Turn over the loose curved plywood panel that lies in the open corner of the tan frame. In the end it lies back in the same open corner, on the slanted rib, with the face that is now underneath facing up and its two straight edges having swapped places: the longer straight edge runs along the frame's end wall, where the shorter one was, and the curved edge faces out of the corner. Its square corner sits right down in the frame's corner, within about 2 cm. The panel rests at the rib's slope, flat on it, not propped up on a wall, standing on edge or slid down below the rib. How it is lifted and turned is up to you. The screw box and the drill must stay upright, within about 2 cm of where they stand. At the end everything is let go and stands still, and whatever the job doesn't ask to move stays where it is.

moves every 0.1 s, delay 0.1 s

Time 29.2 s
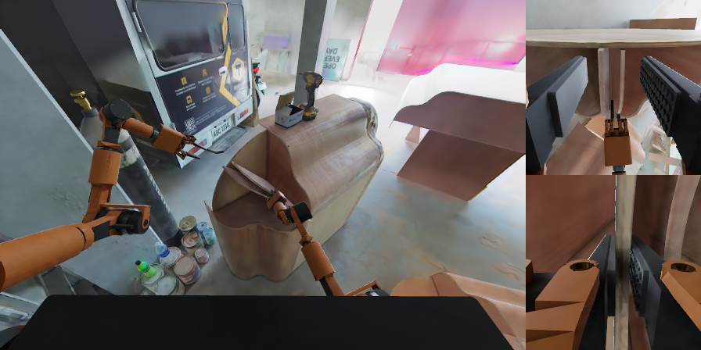C542 R514679409493554584440564453008e559639271 L434620415556571543557430543041e395606318 E500543

hold
R500501500500500500514
R500501500500500500511
R500500501500500500509
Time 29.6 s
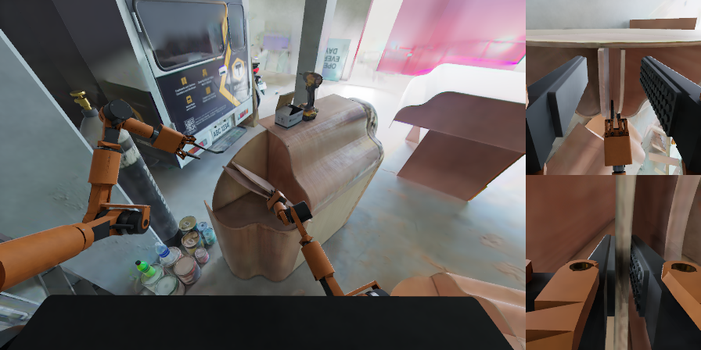C542 R514678409493554584440565453013e559639271 L434620415556571543557430543041e395606318 E500543

hold
hold
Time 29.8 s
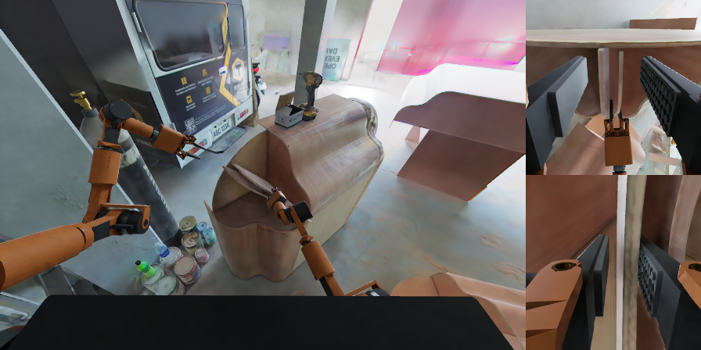C542 R514678409493554584440565453018e559639271 L434620415556571543557430543041e395606318 E500543

hold
R500499496
R500496493
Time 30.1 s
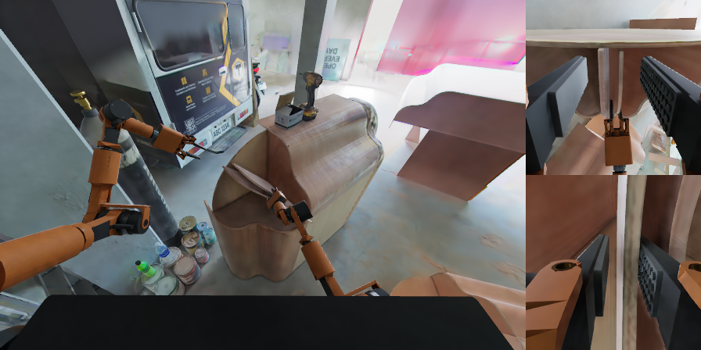C542 R514678409493554584440565453018e559639271 L434620415556571543557430543041e395606318 E500543

R501495489
R501493486
